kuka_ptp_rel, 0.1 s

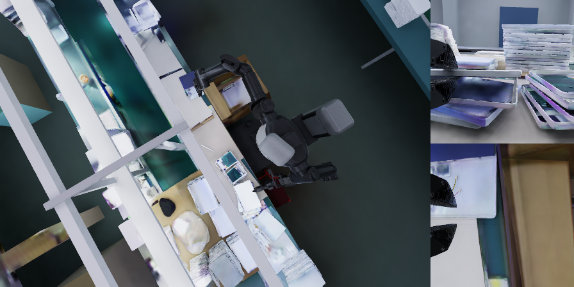R joints 74 -82 -52 -80 107 -53 -18, 235 -677 68, 14 -1 -99, 10 99 0, 23. L joints 56 22 3 -113 -69 0 25, 264 290 71, 97 -12 -22, -22 -2 -97, 10. Camera 383 -145 1529, -3 -5 -100, -86 52 0

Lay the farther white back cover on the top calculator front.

R: GRIP(23.9)
L: PTP_REL {A1 0.20, A2 0.32, A3 0.27, A4 -0.05, A5 -0.21, A6 0.00, A7 0.03}
L: GRIP(0.0)
